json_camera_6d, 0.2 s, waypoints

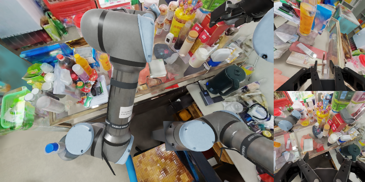R 311 -241 396, 2 -11 99, 100 2 -1, 88. L -104 -379 851, -70 35 62, -49 -87 -6, 42. Camera 737, 1 -37 -93
{"right": {"position": [0.311, -0.241, 0.396], "rotation": [0.016, -0.994, -0.112, 1.000, 0.018, -0.013], "gripper": 0.088}, "left": {"position": [-0.104, -0.379, 0.851], "rotation": [-0.517, 0.345, -0.783, -0.491, -0.869, -0.058], "gripper": 0.042}}

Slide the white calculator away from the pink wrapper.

{"right": {"position": [0.311, -0.241, 0.396], "rotation": [0.016, -0.994, -0.112, 1.000, 0.018, -0.013], "gripper": 0.088}, "left": {"position": [-0.075, -0.390, 0.778], "rotation": [-0.519, 0.349, -0.781, -0.491, -0.869, -0.062], "gripper": 0.042}}
